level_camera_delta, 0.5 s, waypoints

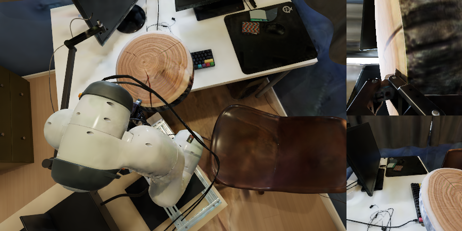R -169 878 287, 44 9 89, -3 100 -9, 70. Camera 1046, -3 97 24, 100 3 0

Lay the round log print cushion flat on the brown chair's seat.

R688507537501572504461
